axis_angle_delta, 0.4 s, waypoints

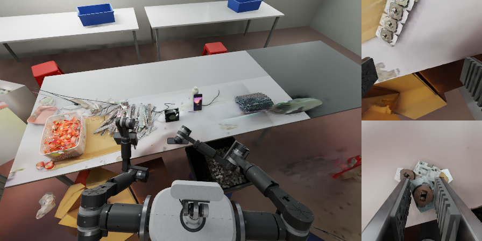R 580 88 37, 50 4 -87, 6 -100 -1, 21. L 485 429 86, -2 -1 -100, -1 -100 1, 80. Camera -119 50 1163, 63 2 -78, 5 -100 2

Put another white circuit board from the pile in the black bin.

right position: 1.5 -2.7 2.6; rotation: -0.58 -0.72 -0.39 0.6; gripper: 1.7
left position: 0.0 0.0 0.0; rotation: 0.33 0.09 0.94 0.1
